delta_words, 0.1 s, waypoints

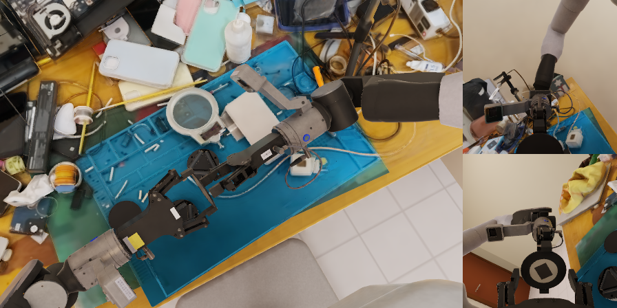R -31 638 165, -82 -1 -58, -29 87 40, 69. L -55 639 151, 82 1 57, 48 53 -70, 66. Camera 810, 0 95 32, 100 0 0

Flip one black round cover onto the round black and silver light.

R left 4 up 1 near 3 tipaway 0 open 1 L up 1 tipaway 0 close 5
